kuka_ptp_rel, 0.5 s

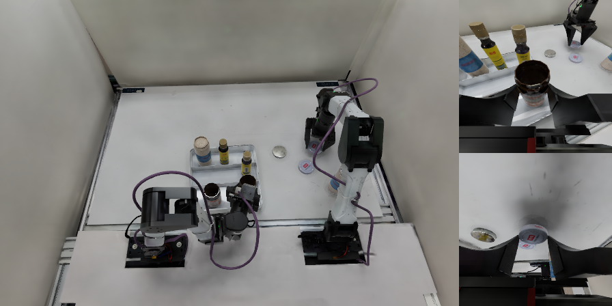R joints -3 123 94 -61 -1 10, 374 -315 35, 1 1 -100, -23 -97 -1, 62. L joints -86 105 27 70 -66 -9, 177 -19 88, 94 -32 -6, -32 -95 0, 61. Camera -189 35 950, 51 1 -86, -2 -100 -2

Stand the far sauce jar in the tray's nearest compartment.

R: PTP_REL {A1 0.01, A2 0.40, A3 -0.58, A4 0.78, A5 0.03, A6 0.02}
R: GRIP(20.4)
L: PTP_REL {A1 -0.16, A2 4.36, A3 -0.24, A4 4.56, A5 -0.16, A6 -0.07}
L: GRIP(20.7)
